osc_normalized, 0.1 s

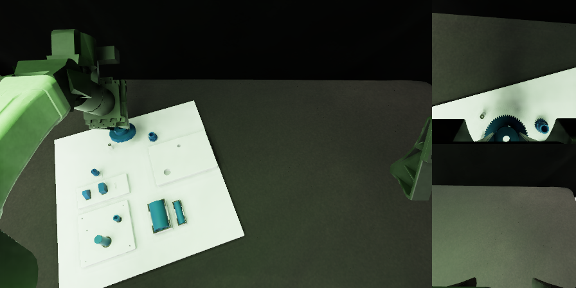R 336 -252 232, 73 -1 -68, -1 -100 1, 74. L 513 278 71, 46 3 -89, 8 -100 0, 30. Camera 201 32 567, 47 3 -88, 1 -100 -2

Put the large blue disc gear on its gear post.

[0.000, 0.000, 0.000, 0.000, 0.000, 0.000, -1.00, -0.006, 0.019, -0.025, 0.000, 0.000, 0.000, 1.00]
